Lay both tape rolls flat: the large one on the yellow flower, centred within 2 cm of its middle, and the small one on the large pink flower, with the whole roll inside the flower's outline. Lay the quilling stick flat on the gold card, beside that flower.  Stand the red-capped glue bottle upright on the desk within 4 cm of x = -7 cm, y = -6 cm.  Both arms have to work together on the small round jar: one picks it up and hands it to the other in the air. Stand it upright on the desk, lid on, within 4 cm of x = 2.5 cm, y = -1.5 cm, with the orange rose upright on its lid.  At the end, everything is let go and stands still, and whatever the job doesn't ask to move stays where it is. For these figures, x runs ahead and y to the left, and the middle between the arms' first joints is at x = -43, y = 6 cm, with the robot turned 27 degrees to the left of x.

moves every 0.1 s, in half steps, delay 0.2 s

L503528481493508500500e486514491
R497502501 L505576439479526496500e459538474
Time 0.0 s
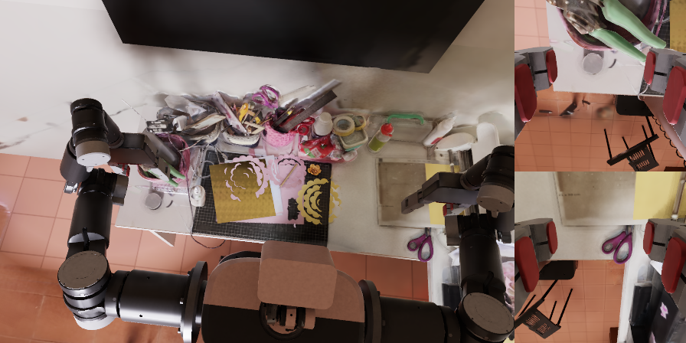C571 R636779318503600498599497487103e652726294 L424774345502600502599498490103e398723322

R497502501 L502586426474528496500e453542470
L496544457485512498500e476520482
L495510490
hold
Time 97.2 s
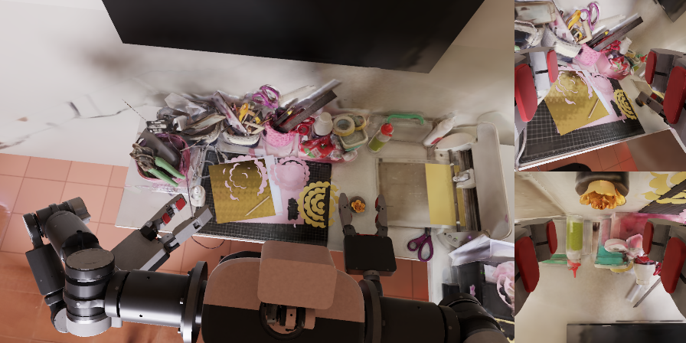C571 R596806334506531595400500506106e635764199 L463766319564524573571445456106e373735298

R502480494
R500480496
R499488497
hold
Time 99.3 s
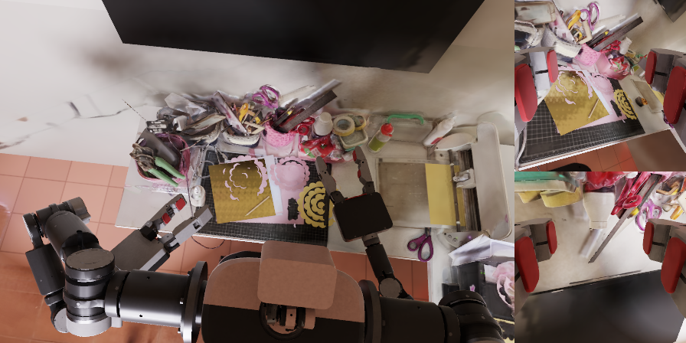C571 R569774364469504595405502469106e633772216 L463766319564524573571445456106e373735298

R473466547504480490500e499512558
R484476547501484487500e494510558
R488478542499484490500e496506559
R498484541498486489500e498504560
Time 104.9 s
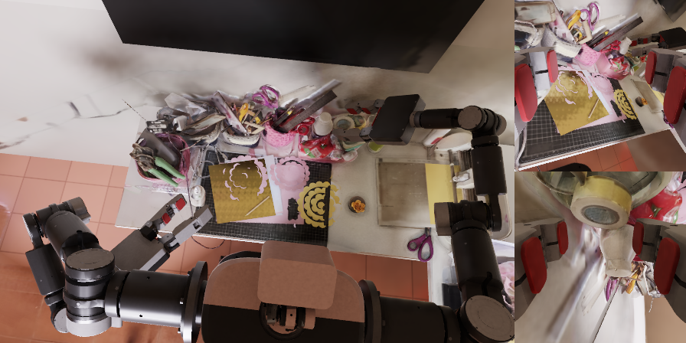C571 R580782393446576536452508413086e643720300 L463766319564524573571445456106e373735298

R500522500
R500522500
R500516500498500499490
R500508500500500500491
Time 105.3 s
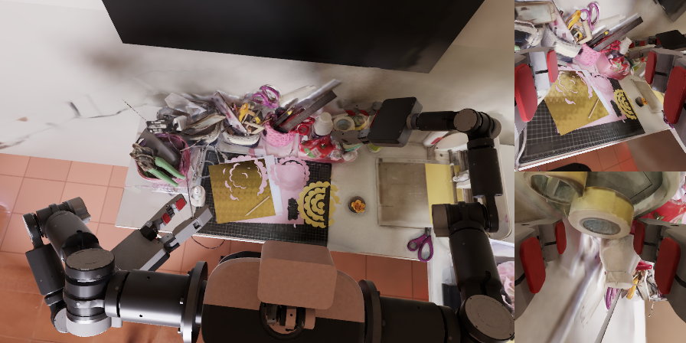C571 R580786394446576537452508413085e643722299 L463766319564524573571445456106e373735298

R501506498500500500493
R501506498500500500489
hold
R500502500500500500508
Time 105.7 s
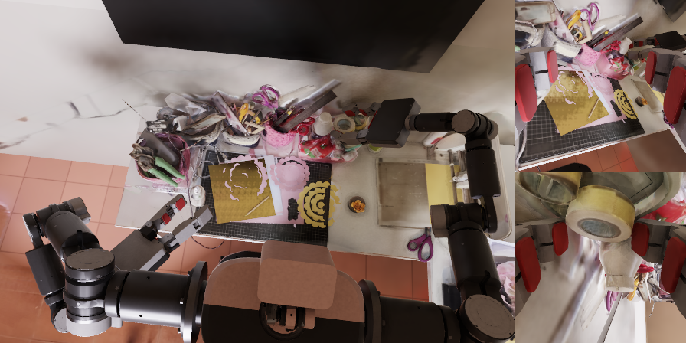C571 R580788394446576536452507413057e642723299 L463766319564524573571445456106e373735298

hold
R500500500500500500508
hold
R500500500500498500506
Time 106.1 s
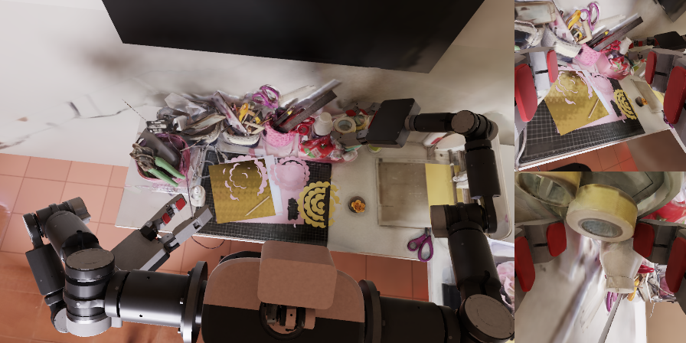C571 R579787394446576537452508413065e642723299 L463766319564524573571445456106e373735298

R500494500
R500490500
R499482497500500500505
R499474494
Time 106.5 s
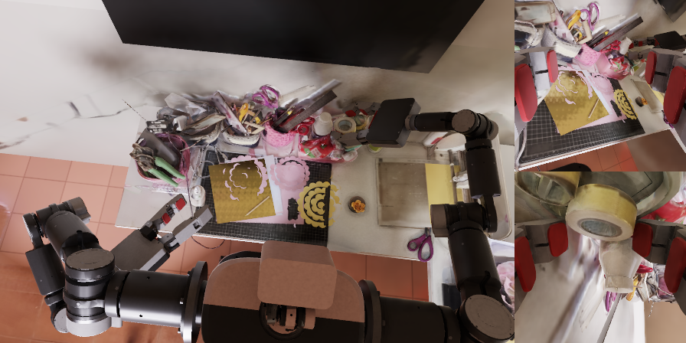C571 R579787394446576536453507412067e642722299 L463766319564524573571445456106e373735298

R500482496500502500507
R500482496
R499476494
R499484497
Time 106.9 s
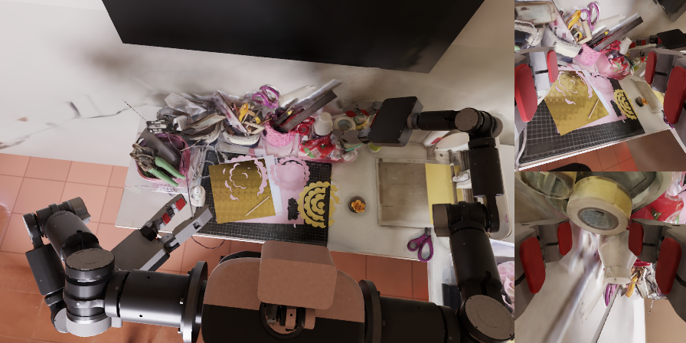C571 R580783392446576536452507413062e643721299 L463766319564524573571445456106e373735298

R499482497
R500476493
R500482496
R500494500
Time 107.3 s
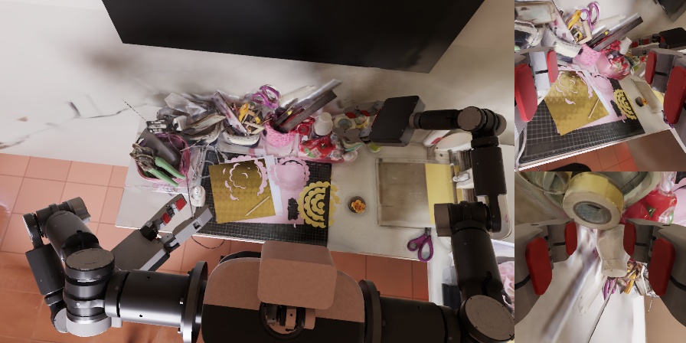C571 R580779391446576536452507413065e644720299 L463766319564524573571445456106e373735298

hold
R500500500500500500505
hold
hold
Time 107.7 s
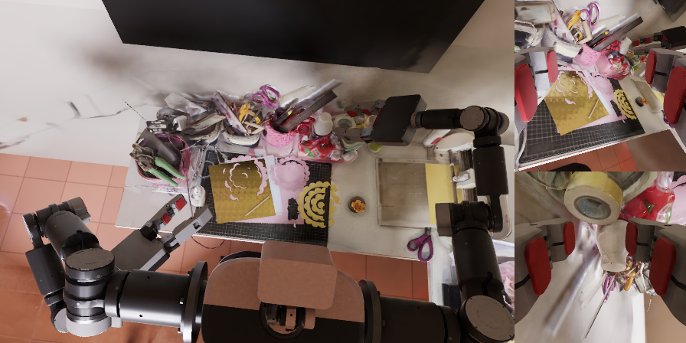C571 R580778391446576536452507413064e644720299 L463766319564524573571445456106e373735298

R500500500500500500506
R500500500
hold
R500500500500500500505
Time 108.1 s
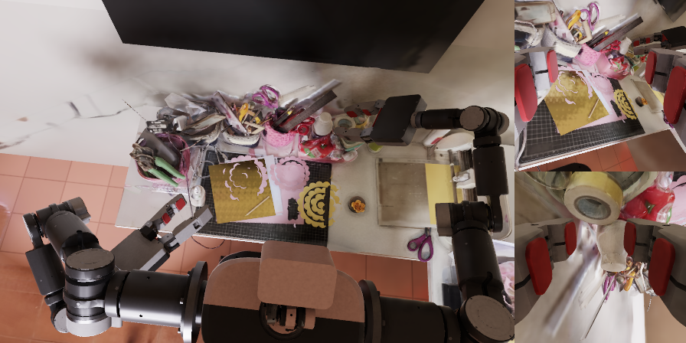C571 R580778391446576536452507413061e644720299 L463766319564524573571445456106e373735298

hold
hold
hold
hold
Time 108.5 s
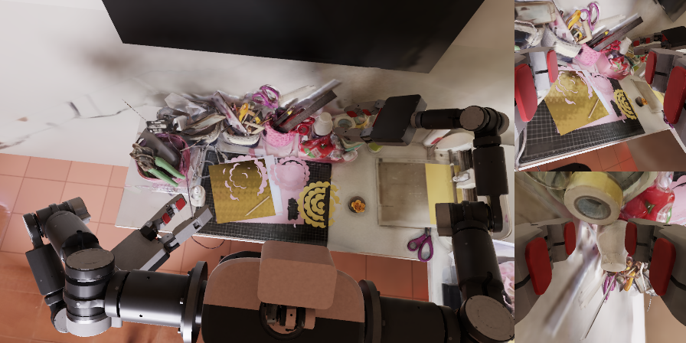C571 R580778391446576536452507413065e644720299 L463766319564524573571445456106e373735298

hold
hold
hold
R499498502500500500506
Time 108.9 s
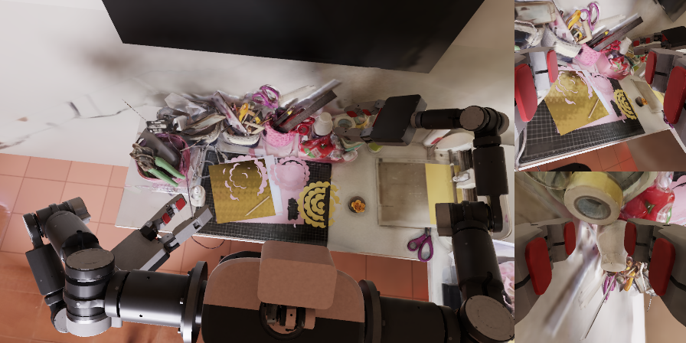C571 R580778391446576536452507413059e644720299 L463766319564524573571445456106e373735298

hold
hold
hold
hold
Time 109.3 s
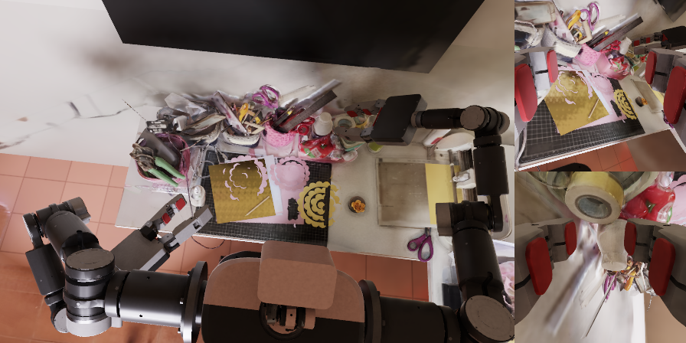C571 R580778391446576536452508413065e644719299 L463766319564524573571445456106e373735298

hold
hold
hold
R500500500500500500505
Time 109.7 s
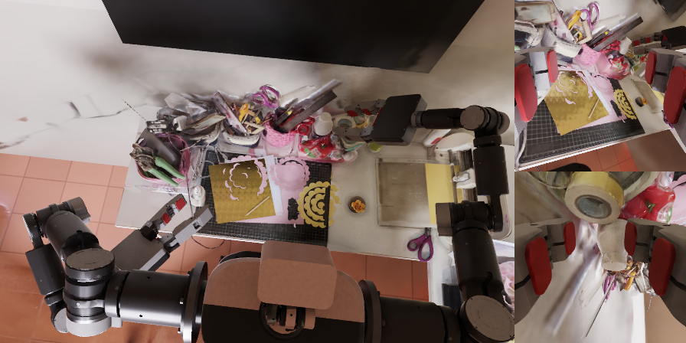C571 R580778391446576536452508413060e644719299 L463766319564524573571445456106e373735298

hold
hold
R500500500500500500506
hold
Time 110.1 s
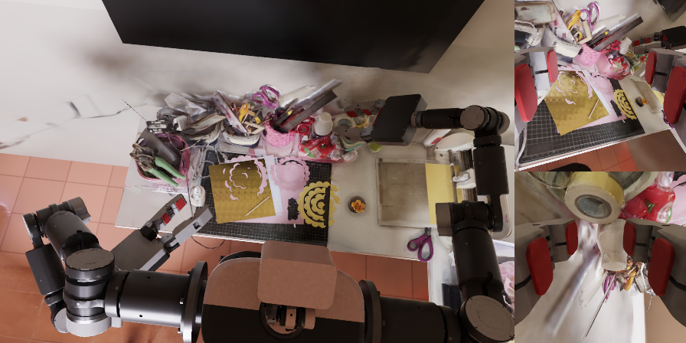C571 R580778391446576536452508413066e644719299 L463766319564524573571445456106e373735298

hold
R500500500500500500505
hold
hold
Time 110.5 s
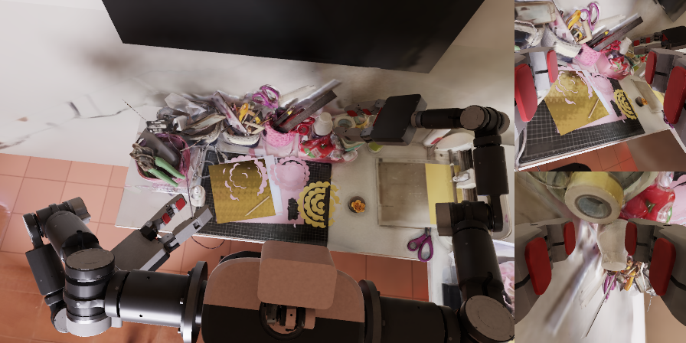C571 R580778391446576536452508413061e644719299 L463766319564524573571445456106e373735298

hold
hold
hold
hold
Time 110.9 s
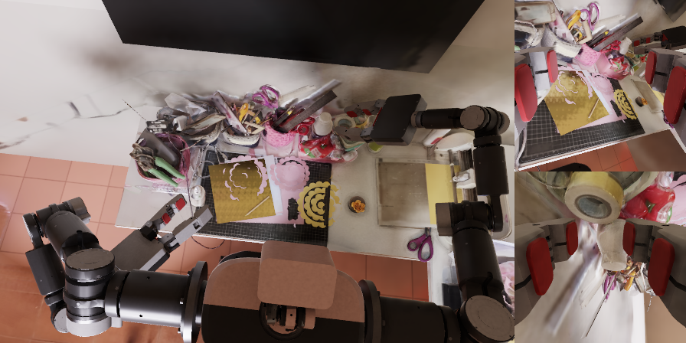C571 R580778391446576536452508413065e644719299 L463766319564524573571445456106e373735298

hold
R500500500500500500505
hold
hold
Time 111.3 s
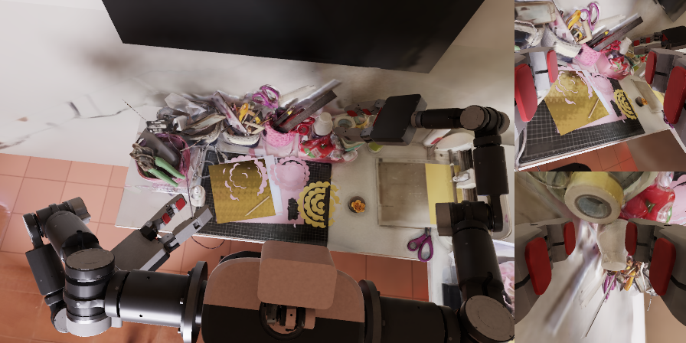C571 R580778391446576536452507413063e644719299 L463766319564524573571445456106e373735298

R500500500500500500506
hold
hold
R500500500500500500505
